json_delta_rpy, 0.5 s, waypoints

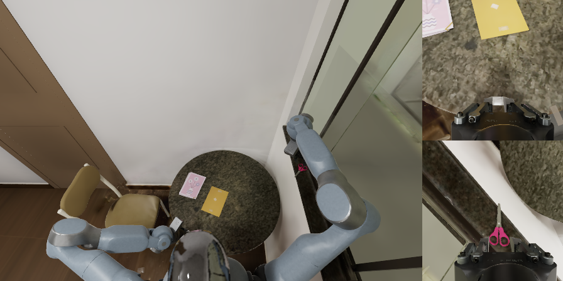R 487 -511 424, 4 -35 -94, 75 63 -20, 36. L 321 104 52, 33 -29 -90, -66 -75 0, 19. Camera -45 -32 1224, 68 -3 -74, -7 -100 -2

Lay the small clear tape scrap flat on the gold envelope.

{"right": {"position": {"x": 15.5, "y": 99.7, "z": -23.2}, "rotation": {"roll": 2.1, "pitch": 0.4, "yaw": -2.6}}, "left": {"position": {"x": 99.3, "y": -89.9, "z": -2.9}, "rotation": {"roll": -2.8, "pitch": -3.7, "yaw": 0.1}, "grip": 0.00}}
